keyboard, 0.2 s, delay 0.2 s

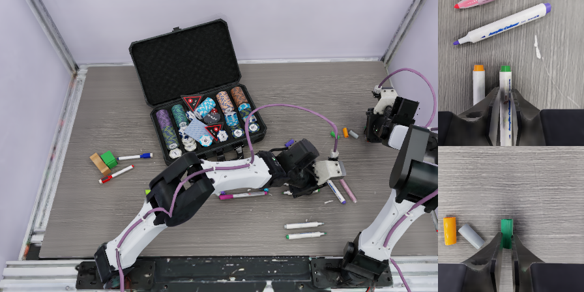R 446 928 585, 1 70 71, 100 -2 0, 11. L 236 929 392, 71 70 7, 9 1 -100, 12. Camera 951, -3 86 50, 100 3 0

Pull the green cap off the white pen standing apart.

R> x11 L> d1 s1 x12
